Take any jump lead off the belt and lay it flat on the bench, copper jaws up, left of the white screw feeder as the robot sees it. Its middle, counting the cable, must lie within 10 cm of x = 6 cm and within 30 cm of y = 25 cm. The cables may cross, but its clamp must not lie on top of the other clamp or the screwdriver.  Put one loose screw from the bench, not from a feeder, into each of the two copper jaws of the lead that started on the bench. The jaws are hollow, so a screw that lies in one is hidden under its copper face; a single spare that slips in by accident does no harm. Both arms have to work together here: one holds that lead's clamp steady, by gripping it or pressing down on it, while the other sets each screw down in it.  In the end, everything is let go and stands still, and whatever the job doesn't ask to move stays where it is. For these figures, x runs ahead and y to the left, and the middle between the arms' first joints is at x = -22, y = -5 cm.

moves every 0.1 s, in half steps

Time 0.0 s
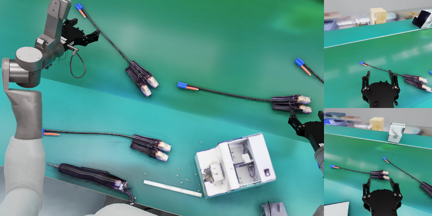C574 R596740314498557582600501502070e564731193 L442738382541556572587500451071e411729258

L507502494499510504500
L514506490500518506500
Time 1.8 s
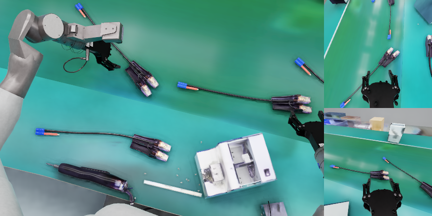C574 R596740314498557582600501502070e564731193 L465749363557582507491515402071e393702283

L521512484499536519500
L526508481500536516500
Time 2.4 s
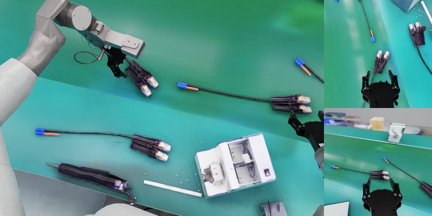C574 R596740314498557582600501502070e564731193 L474752356543589485451509413071e401686296

L521510484501534518500
L516508490502528514500
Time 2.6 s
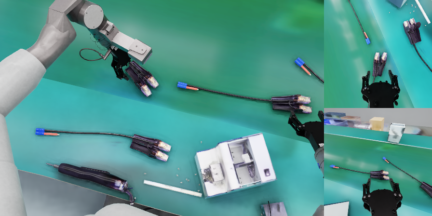C574 R596740314498557582600501502070e564731193 L476753354536591481441506420071e405681300

L514506490501522510500
L505504497502512508500
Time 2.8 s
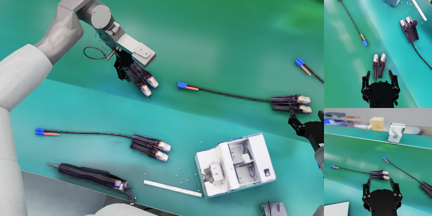C574 R596740314498557582600501502070e564731193 L477754353532592479435504424071e408678302

L505502497502510506500
L509504494499512504500e524474512
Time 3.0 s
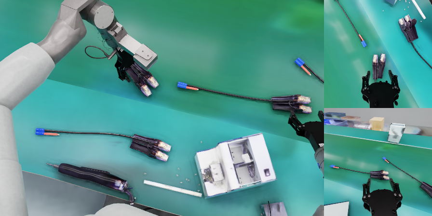C574 R596740314498557582600501502070e564731193 L478754352530593477433503426071e410677302

L513504493499514504500e530474513
L506504498502512508500
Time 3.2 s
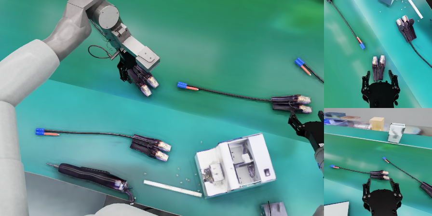C574 R596740314498557582600501502070e564731193 L479755351527593476429502430071e413674304

L507504496500512506500
L507502494499512504500
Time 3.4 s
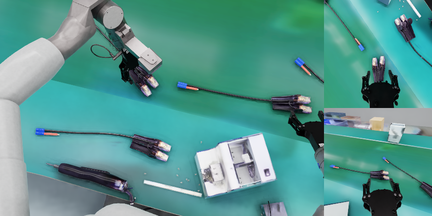C574 R596740314498557582600501502070e564731193 L480755350524594474426501433071e416674304

L502500499501506504500
hold
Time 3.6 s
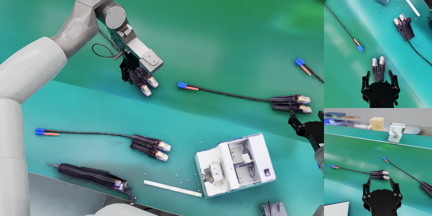C574 R596740314498557582600501502070e564731193 L481756350523594474425500434071e417673305

hold
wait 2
L505510497
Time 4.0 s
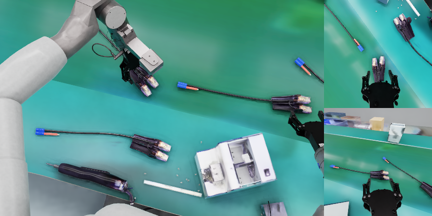C574 R596740314498557582600501502070e564731193 L481756350523594474425500434071e417673305

L509522494
L507520494
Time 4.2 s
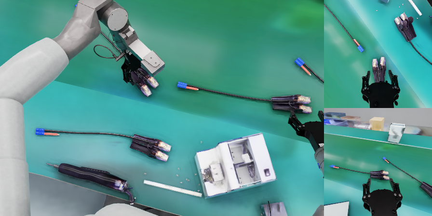C574 R596740314498557582600501502070e564731193 L482757350522594474425500434071e418673305

L503518497e509488504
L502518499e509484504
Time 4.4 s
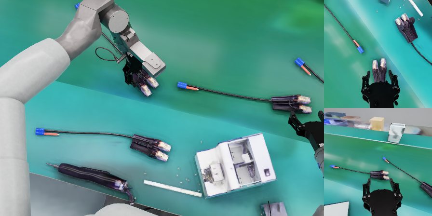C574 R596740314498557582600501502070e564731193 L483759349524594474425500434071e418673305

L494518502
L498514501
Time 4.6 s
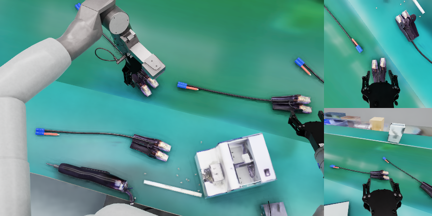C574 R596740314498557582600501502070e564731193 L482761350522594474425500434071e419672305

L502514499
L502518499
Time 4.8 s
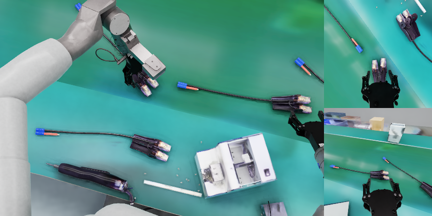C574 R596740314498557582600501502070e564731193 L482762350522594474425500434071e420673305

L502516499e511488503
L501508498500498500466e507484502
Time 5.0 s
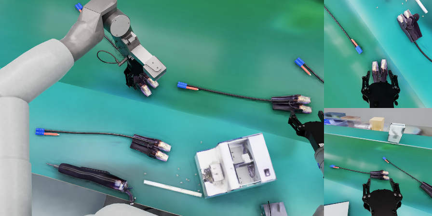C574 R596740314498557582600501502070e564731193 L483763349524594474425500434071e421672305

L493502504502500501466
L498500501500500500477
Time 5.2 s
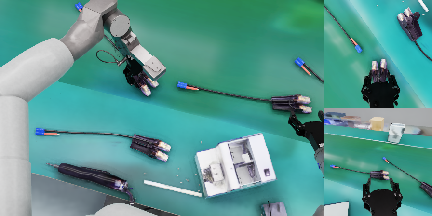C574 R596740314498557582600501502070e564731193 L482763349523594474425500434054e421671305

L500500500500500500483
L500500500500500500483
L500500500500500500483
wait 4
